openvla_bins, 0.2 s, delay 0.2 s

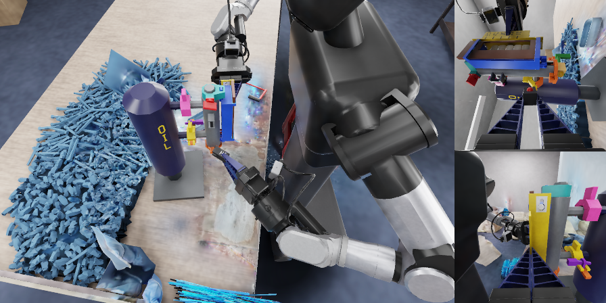R 15 -152 745, 6 85 -53, -100 5 -4, 3. L -7 18 721, -60 -73 32, -8 45 89, 24. Camera 887, 0 -53 -85

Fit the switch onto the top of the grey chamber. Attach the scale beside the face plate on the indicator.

128 129 130 128 128 128 0 128 128 128 128 128 128 0
